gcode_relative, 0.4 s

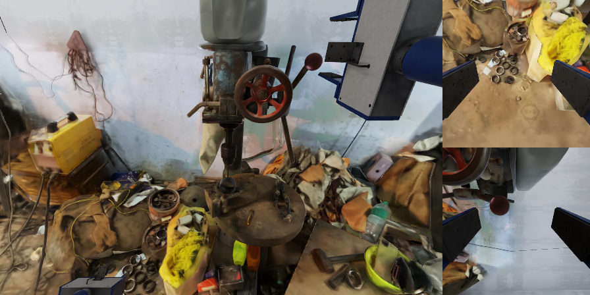R 543 -207 560, 100 3 0, 0 0 100, 86. L 561 389 -187, 73 1 -69, 1 -100 -1, 86. Base. Camera 110 0 583, 88 0 -47, 0 -100 0

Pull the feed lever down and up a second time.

M2
